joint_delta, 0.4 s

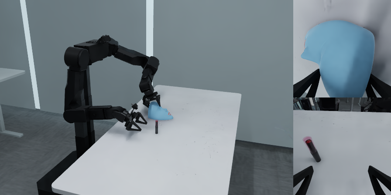R joints 5 6 -1 -105 -4 1 32, 439 -236 74, 92 -1 -38, 0 -100 2, 99. L joints 62 -26 -94 100 40 -1 -86, 409 87 72, 34 19 -92, -93 -10 -36, 73. Camera 977 -1675 814, -31 88 -34, 94 34 0

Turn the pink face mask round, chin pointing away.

R508513493483486511505460 L502502499499500500500519
